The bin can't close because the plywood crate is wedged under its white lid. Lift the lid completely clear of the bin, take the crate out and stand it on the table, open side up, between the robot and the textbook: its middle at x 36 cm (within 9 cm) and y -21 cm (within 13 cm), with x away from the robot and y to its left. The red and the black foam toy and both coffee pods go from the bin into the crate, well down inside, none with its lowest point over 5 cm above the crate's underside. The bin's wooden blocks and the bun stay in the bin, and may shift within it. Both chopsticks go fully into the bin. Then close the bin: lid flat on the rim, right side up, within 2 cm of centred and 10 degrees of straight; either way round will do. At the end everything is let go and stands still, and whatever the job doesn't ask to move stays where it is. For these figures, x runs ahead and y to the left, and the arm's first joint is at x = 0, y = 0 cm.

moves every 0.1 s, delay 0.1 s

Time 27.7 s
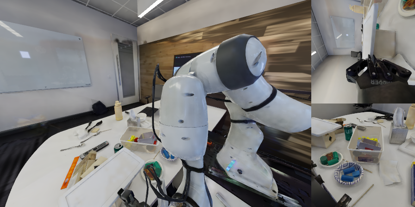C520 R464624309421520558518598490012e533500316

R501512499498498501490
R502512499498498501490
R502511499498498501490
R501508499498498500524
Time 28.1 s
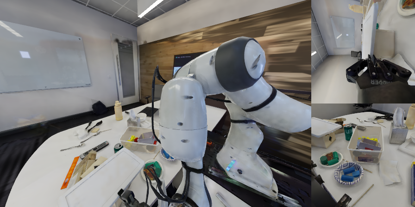C520 R464625309420520557517598489012e533501316

R501505498499499500524
R501502498499499499523
R500499498499500500516
R498496498499500500508
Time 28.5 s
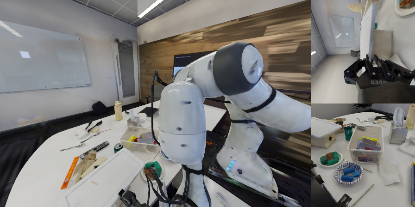C520 R465628309420521556518598489035e533503315

R497494499
R498494500
R499495500
R500495501
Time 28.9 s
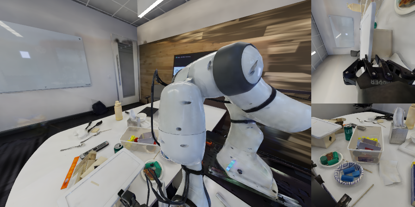C520 R464628308420521556517598488035e533503315

R500496501
R501496501
R501497501
R502498502
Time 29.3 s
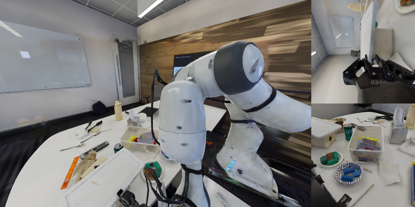C520 R463627308420521556517598488035e533502315

R503499502
R503500502
R502500502
hold
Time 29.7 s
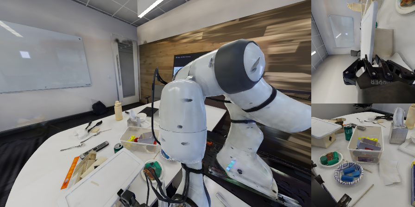C520 R464627308420521556517598488035e533502315

hold
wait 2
R512497493
R524494485
R534491477
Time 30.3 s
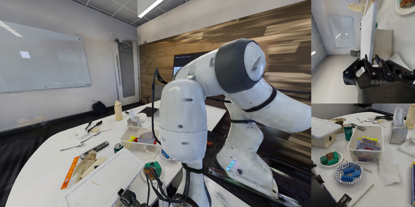C520 R466627308420522556519597488035e534500315

R531476492494500499500
R525462512488501497500
R516455532482503495500
R510454545478505492500
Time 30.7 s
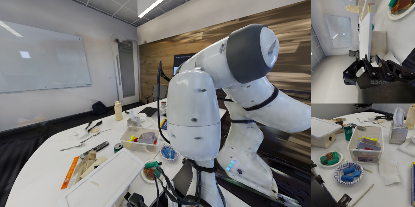C520 R474622306422530554523595479035e538491319

R508458549476506491500
R508462547476506490500
R509469542476505491500
R508473538476506491500
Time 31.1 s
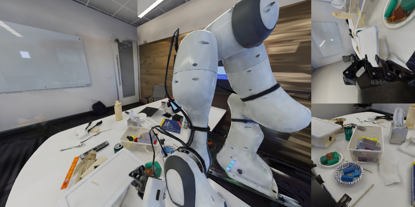C520 R475613321431553550531583455035e550473333

R505479536477506492500
R502483534478507492500
R499489534479508491500
R497494535479508490500
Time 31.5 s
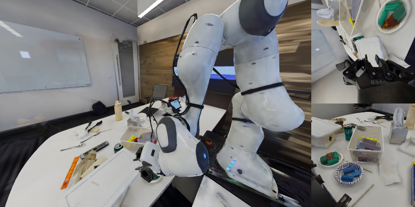C520 R478608332442571540535566433035e561463343

R495499536480509489500
R492501537481509488500
R489504536482510487500
R487506535482510487500
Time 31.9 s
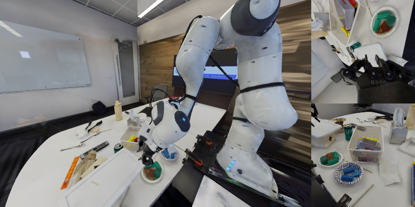C520 R480608343456585529533545417035e566461350

R487510534482509486500
R487514534482509486500
R488518535482509485500
R490521535482509484500
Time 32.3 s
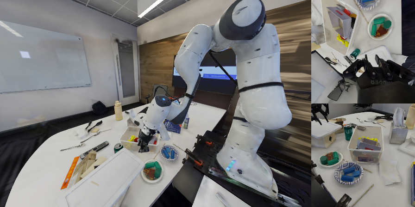C520 R478608355472594517526525407035e567462357

R490521533482509484500
R491522533483509482500
R491521532483509481500
R490520531483510480500
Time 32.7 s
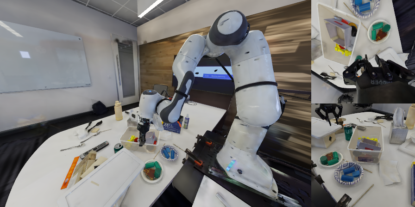C520 R478611368488599505515506401035e567467368

R489519531482510480500
R488518532482510480500
R487518534482511479500
R487517536483511479500
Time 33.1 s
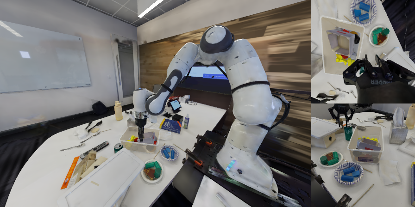C520 R478614380507599492502492400035e565475379

R488515524486507485500
R489516526487506485500
R492517529488506484500
R493515530489506484500
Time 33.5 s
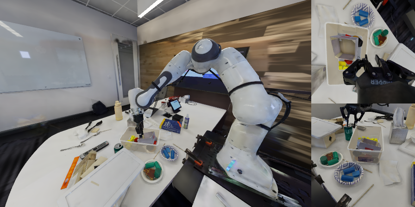C520 R476615390519596481490482402035e561484387

R492515530491504488500
R492516524493502492500
R494515519494500494500
R496513515495499495500
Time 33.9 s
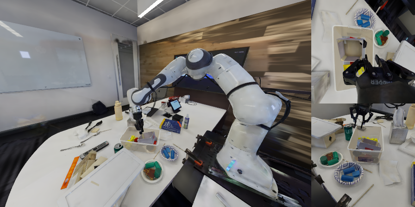C520 R475617400524594475484478404035e558492391

R498512512496499495500
R499510509496499495500
R500510507496498495500
R500510507496498495500
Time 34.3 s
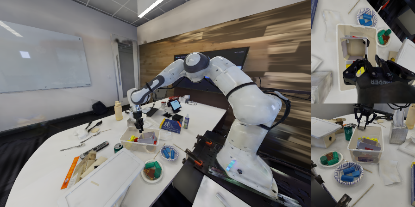C520 R474618404525593474483477404035e557496392

R501510507497498496500
R501511507497499496500
R502510504497499496500
R503510501497498496500
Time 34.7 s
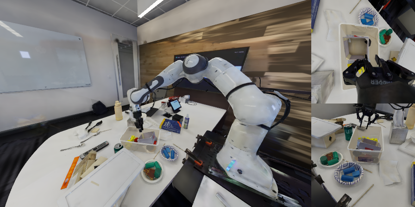C520 R473618407525593474483477404035e557497392

R503509498497498496500
R503509497497498495500
R503509497497498495500
R503509497497498496500
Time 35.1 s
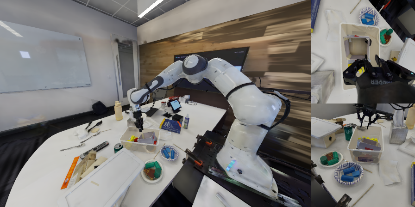C520 R473618407526593473483477404035e556499393

R502508498497499497500
R501506499
R500502501
hold
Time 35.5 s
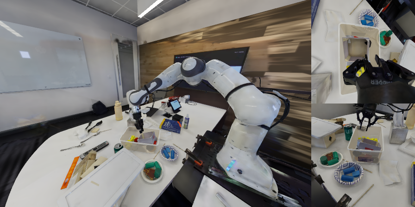C520 R474621406529591471483475405035e554501392

R500498501
R500497500
R501498499
R501499499
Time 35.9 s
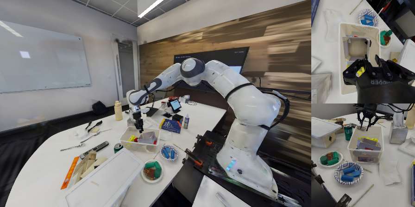C520 R473621406529591471483475405035e554502393

R502499499
R502499499
R502499500
R502499500
R507512496
R512526492502500501500
R515538490502499502500
R515546489502500503500
R514549488502500503500
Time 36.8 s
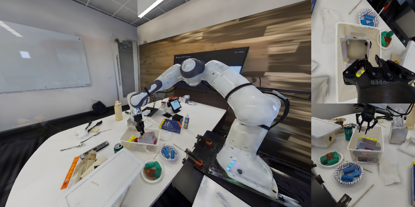C520 R477628404530591470484474405035e554503393

R512548489502500503500
R506535493503500502500
R501522497503500502500
R497511501503500502500
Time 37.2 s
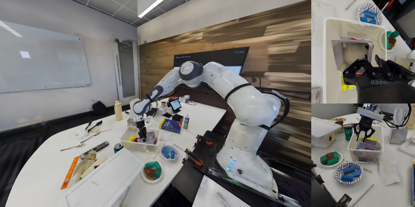C520 R482639400530591470484473405035e554505394

R495505503504500502500
R494504503504500502500
R494504503504500502500
R496504501503501502464
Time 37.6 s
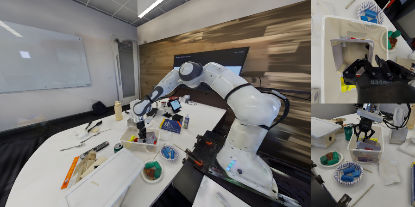C520 R481639401529591471485475404035e554506394

R498503500502501501464
R500503499501501500466
R501501499500501500476
R501500500500500500485
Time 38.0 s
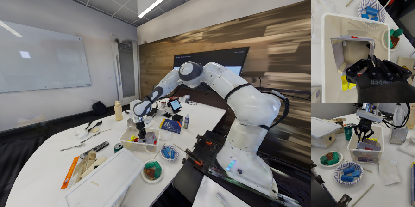C520 R480640401528592473484476404006e554505394

R500500500500500500494
R500500500500500500494
R500500500500500500494
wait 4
R500475500
R500451500
R504428500
R511412499
